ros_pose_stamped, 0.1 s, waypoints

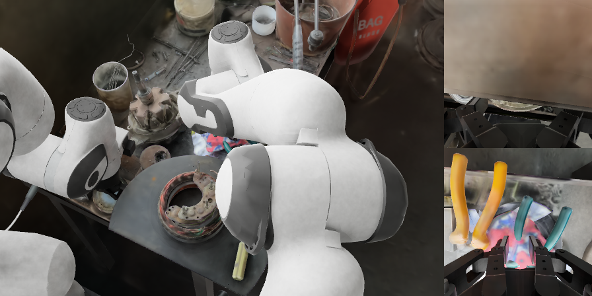R 535 66 72, 0 -7 -100, -100 -7 1, 28. L 253 255 24, -15 0 -99, 15 -99 -2, 85. Camera -29 -182 1102, 43 22 -88, 45 -89 0
right_pose: {position: {x: 0.5346, y: 0.0658, z: 0.0721}, orientation: {x: 0.730, y: -0.683, z: 0.022, w: 0.026}}
right_gripper: {position: 0.0275}
left_pose: {position: {x: 0.2534, y: 0.2551, z: 0.0237}, orientation: {x: -0.994, y: -0.074, z: 0.074, w: 0.004}}
left_gripper: {position: 0.0848}

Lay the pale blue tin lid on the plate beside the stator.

right_pose: {position: {x: 0.5347, y: 0.0657, z: 0.0721}, orientation: {x: 0.730, y: -0.683, z: 0.026, w: 0.023}}
right_gripper: {position: 0.0272}
left_pose: {position: {x: 0.2534, y: 0.2548, z: 0.0237}, orientation: {x: -0.995, y: -0.074, z: 0.073, w: 0.004}}
left_gripper: {position: 0.0726}
